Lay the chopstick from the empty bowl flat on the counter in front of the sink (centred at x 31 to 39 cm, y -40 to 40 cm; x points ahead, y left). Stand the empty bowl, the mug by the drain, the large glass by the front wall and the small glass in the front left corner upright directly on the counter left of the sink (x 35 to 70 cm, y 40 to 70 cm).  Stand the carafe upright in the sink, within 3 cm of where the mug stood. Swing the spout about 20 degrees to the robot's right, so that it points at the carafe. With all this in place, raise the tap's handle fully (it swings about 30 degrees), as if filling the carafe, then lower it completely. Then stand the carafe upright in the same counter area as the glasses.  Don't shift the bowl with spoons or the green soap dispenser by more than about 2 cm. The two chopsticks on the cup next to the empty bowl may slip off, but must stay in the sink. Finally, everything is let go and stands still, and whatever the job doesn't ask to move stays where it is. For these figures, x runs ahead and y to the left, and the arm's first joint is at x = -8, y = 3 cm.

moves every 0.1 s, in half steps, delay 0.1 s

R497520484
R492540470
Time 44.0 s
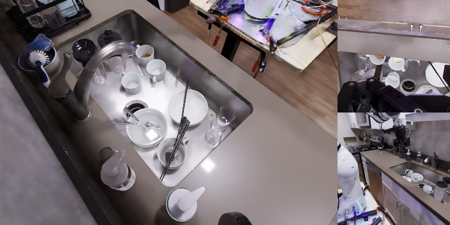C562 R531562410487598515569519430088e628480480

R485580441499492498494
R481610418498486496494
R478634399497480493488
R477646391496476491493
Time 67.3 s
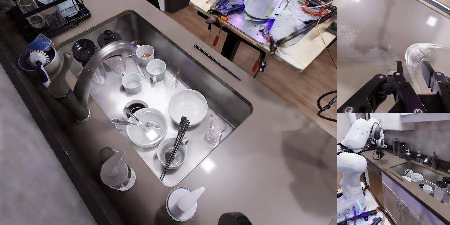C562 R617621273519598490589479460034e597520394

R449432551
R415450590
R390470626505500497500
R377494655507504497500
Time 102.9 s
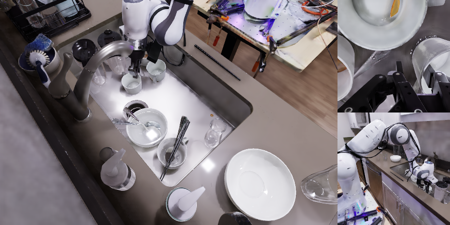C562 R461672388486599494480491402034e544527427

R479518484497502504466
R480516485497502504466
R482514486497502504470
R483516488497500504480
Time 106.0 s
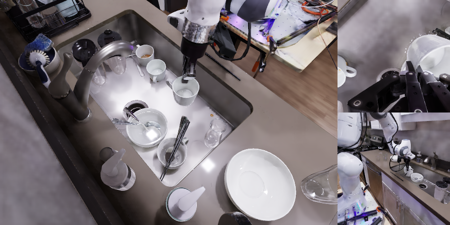C562 R516629345488598487505488401005e580493425

R654416441503486501495
R652424438503486501495
R651430436501486502495
R648436433501486502495
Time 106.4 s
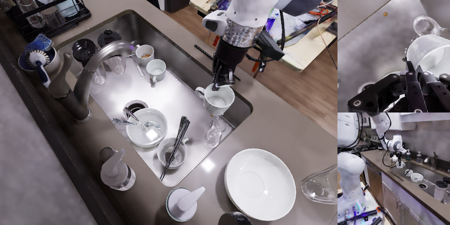C562 R540621332490598486514487402005e589490426

R643438429502486504495
R642442425502486504495
R640444422502488504495
R638454418502490504495
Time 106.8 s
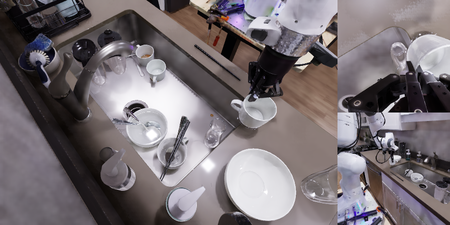C562 R567615317493598484524486404005e595489424

R637462416503490505495
R628478416503492505495
R618490419503494505495
R591510432503498505495
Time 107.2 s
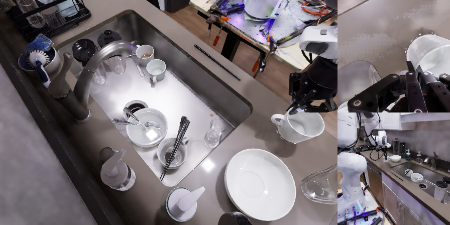C562 R589613305495598483530485406005e600492419

R569526445503500505495
R534534464503502507495
R507534479502502508495
R492522488501504506495
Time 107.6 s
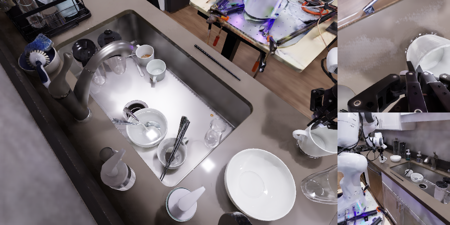C562 R600621299496599485531487406005e602497412

R487510491499504507495
R487500491496504506495
R485494492496502506495
R487494495497502508495
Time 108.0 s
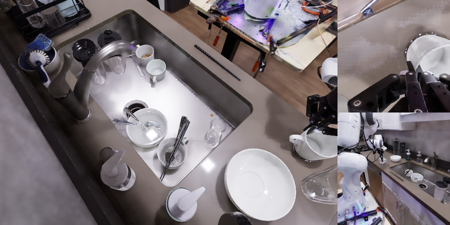C562 R600624298496599485531487406005e602499409

R486494498499502507495
R487494500499502507495
R487494500499504507495
R487494502499504507495
R487494502499504507495
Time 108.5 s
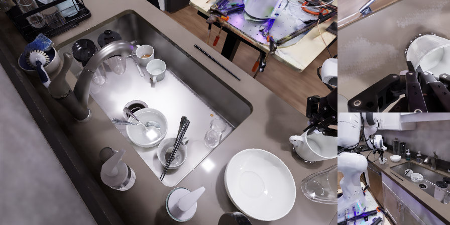C562 R600624298495599485531487406005e602499409

R489494501
R492492502
R496492502
R499494503
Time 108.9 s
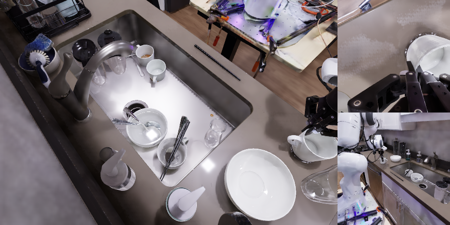C562 R598624298493599484530487405005e602499409

R499494503
R500494504
R500494504
R500494504
R500494504
R500494504
R502494504
R502494504
R502494504
R502494504
R502496504
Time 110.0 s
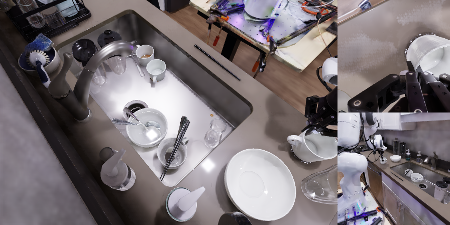C562 R598624297492598484530487405005e603499409

R500498504
R501500506
R500500504
hold
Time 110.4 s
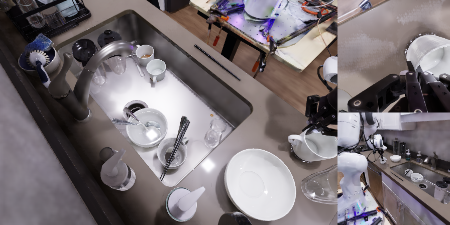C562 R598623298492598484530487405005e603499409

hold
R500500500499498498529
R500500500499498498529
R500500500499498498526
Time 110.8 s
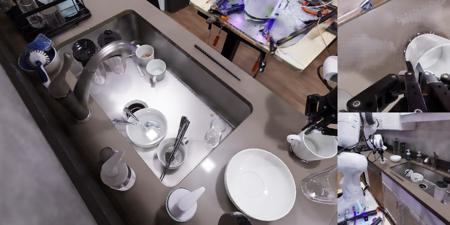C562 R598622298492598484530487405018e603499410

R502506504502498499516
R504490509502498499506
R506468513
R497430521503486501500
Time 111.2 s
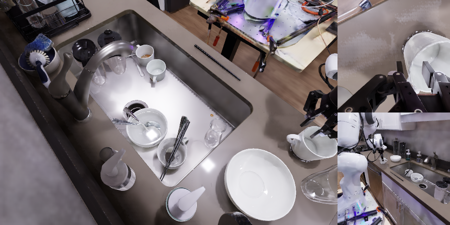C562 R598621298492598484530487406034e603497411

R490402529504472503500
R457394545503450505510
R426398558501432506510
R400434564500420509514
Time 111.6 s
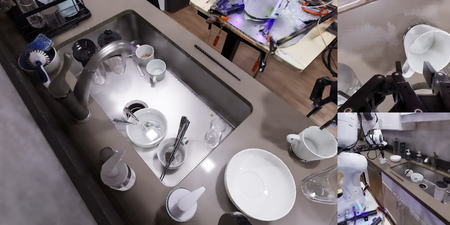C562 R593606301491598482549489414044e602491419

R387468565500414509506
R393512554497412508511
R402544536495410507507
R409568524492408506513
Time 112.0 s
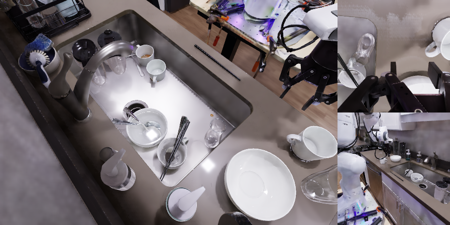C562 R574603310493598480582494443056e596487427

R413580513489408505508
R410586506487408504513
R404588499484408503507
R394590498483410502510
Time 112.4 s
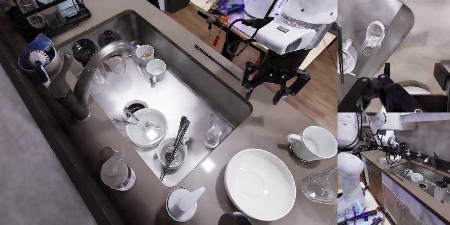C562 R559613316500597475599496487071e588490427

R387590497482414500506
R401592483483430497507
R417592467483444497500
R454584451485466496500
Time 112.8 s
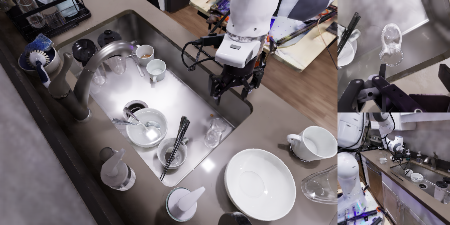C562 R545624321508596474597498523079e576495426

R481574442487482495500
R495548444489492496500
R497528453492496497500
R492512460493498499500
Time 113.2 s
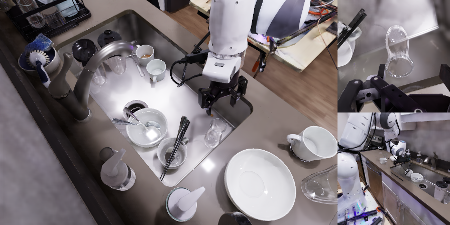C562 R543634318513595472594497533080e568502423

R490506465493498499500
R490506469493498499500
R491508471
R491510476
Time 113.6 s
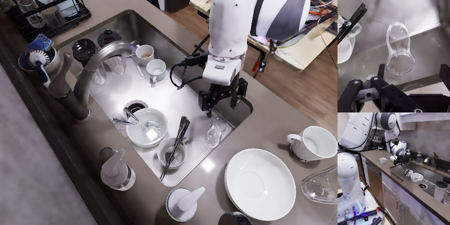C562 R542634316513595471594497534080e567504422

R492510484
R495506489
R498502496
hold
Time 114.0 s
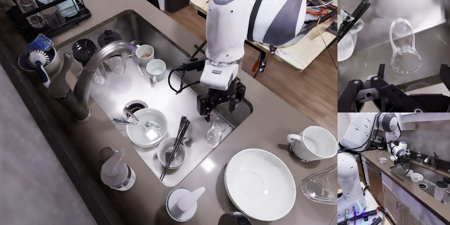C562 R541636314514594469594497534080e565506421

R501494502
R502494504
R502496504
R503496505
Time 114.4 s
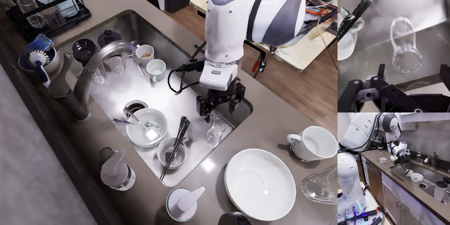C562 R541635313514594469594498534080e565506421

R501496506
R501496506
R501496506
R503496505
R503498505
R503498505
R503498505
R503498505
R503500505
R503500505
R502500504
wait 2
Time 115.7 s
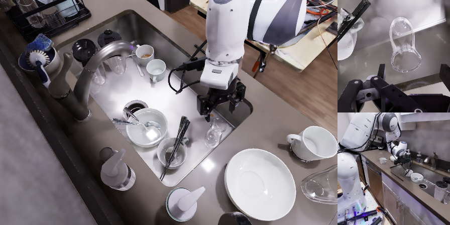C562 R542635314514594469594498535080e565505421

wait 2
R501520493
R504538485
R507558477
R507576468
R503578461
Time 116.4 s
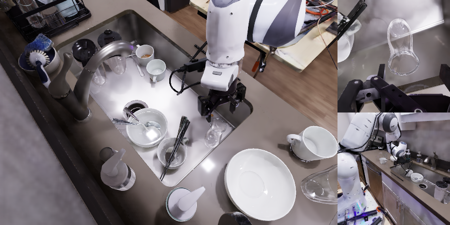C562 R543638314515594470594496535080e565507420

R499574456
R493562459
R488550461
R488546466
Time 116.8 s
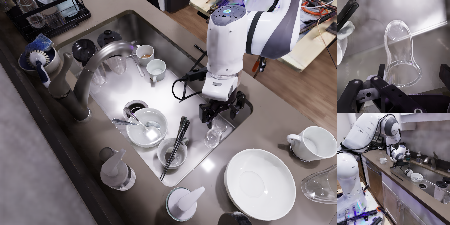C562 R545646312516594470594495535080e563512416

R489542468
R488534470
R489528472
R488522475
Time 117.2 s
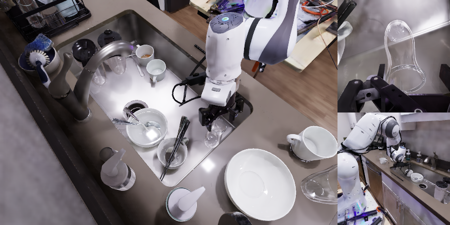C562 R545649311516594470594495534080e563514415

R487518477
R488518479500500504460
R490516483500502504460
R494512487499502503460
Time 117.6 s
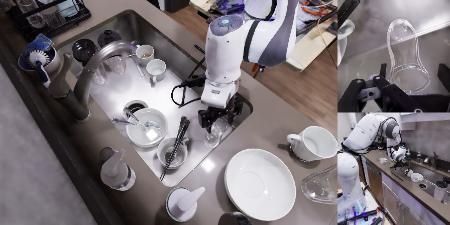C562 R544650310515594470594497535071e563515414

R497506493501502502460
R498500496500502500460
R499500498500502500460
R500500500500502500460
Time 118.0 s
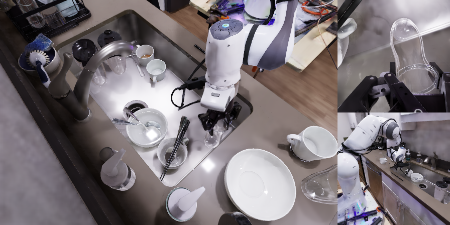C562 R544651308514594469594498535053e562517413

R500500500500502500460
R499482503
R497464504
R487442533
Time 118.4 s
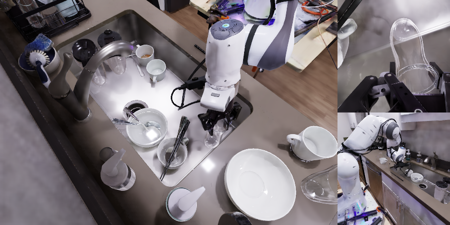C562 R543651308514594469594497534053e562516413

R474418561
R460406610
R452400654
R445408682505496497490
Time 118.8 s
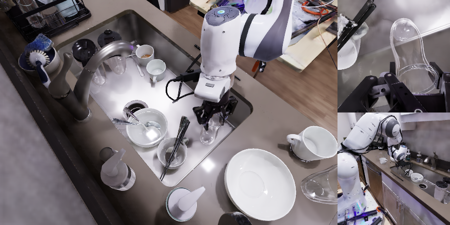C562 R537644313512594468595499532053e562512418

R443416694506494499490
R434428685506494499490
R428436672504496500490
R414446653504496498490
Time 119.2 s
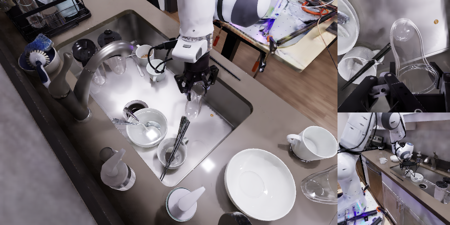C562 R522635336511595470595499531053e560501434

R401452636504496498490
R388462618
R378470601502496499490
R365482585
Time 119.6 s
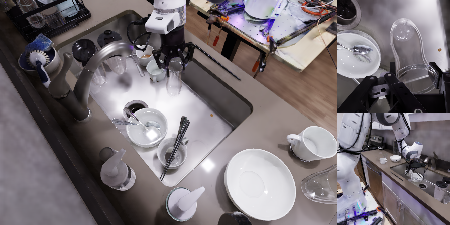C562 R501630359509596472596500529053e558498445

R358494573501496497490
R351518559501494497490
R345538550501494497490
R355558539498494496490
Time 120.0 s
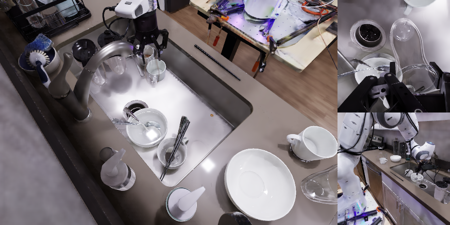C562 R481630370507596474596500528053e553502448

R365570529498494496490
R396578515496492497490
R420580505496492497490
R454568496496492495490
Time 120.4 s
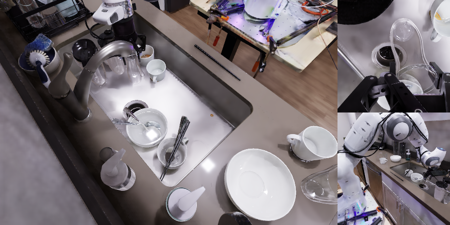C562 R461643376507597475596500527053e542516448

R475554490496492495490
R488536488496492497490
R495522489497492499490
R496510491497492499490
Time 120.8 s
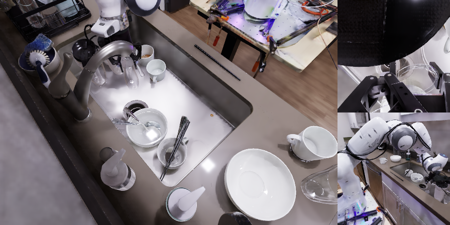C562 R459652376508596475596499528053e537525447

R497504493498492501490
R497496493498494501490
R498496496498494501490
R498496496497494499490
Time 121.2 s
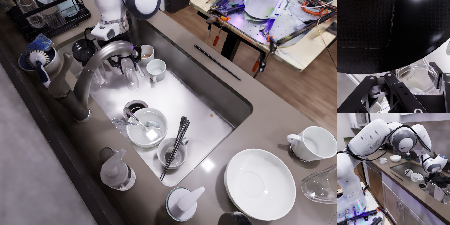C562 R458653376508596475596499528053e536526446

R499496498497494499490
R499496498497494499490
R501496497497494499490
R501496497497494499490
R501496497497494499490
R504496498
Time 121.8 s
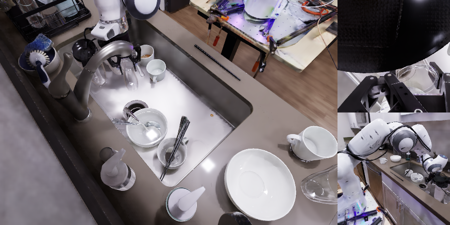C562 R458653376508596475596500529053e536526446

R504496498
R504496498
R504496498
R503496496
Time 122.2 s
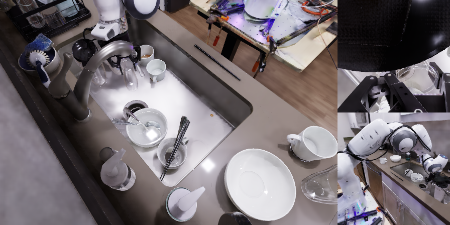C562 R458653376509596475595500531053e536526446

R503496496
R501496497
R501496497
hold
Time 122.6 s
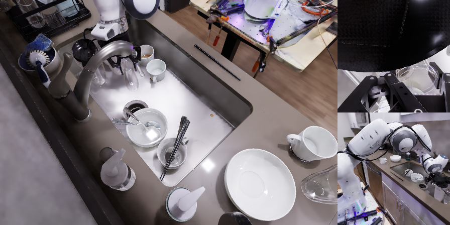C562 R458653375509596474595499531053e536527446

hold
hold
R500496500500500500528
R500496500500500500528
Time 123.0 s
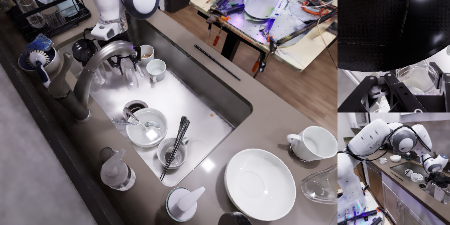C562 R458653375509596474595499531053e536526446

R500496500500500500528
R503496501500500500519
R503470510502500499509
R501442520
